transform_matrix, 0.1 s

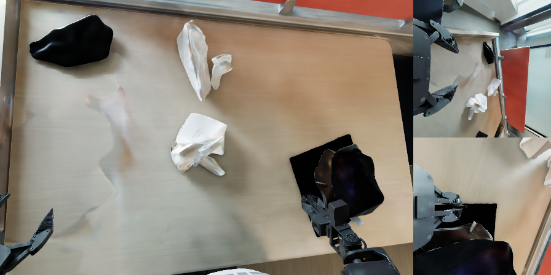R 211 -409 19, 53 -5 -84, 22 -95 20, 9. L 273 434 230, 75 -35 -57, -40 -92 4, 92. Camera 306 194 919, 15 -24 -96, -4 -97 24
right matrix: 0.815 0.223 0.534 0.211 0.296 -0.954 -0.053 -0.409 0.498 0.201 -0.844 0.019; gripper: 0.009
left matrix: 0.533 -0.398 0.747 0.273 -0.199 -0.917 -0.346 0.434 0.822 0.036 -0.568 0.230; gripper: 0.092

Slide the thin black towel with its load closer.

right matrix: 0.822 0.223 0.524 0.208 0.294 -0.954 -0.055 -0.409 0.488 0.199 -0.850 0.017; gripper: 0.000
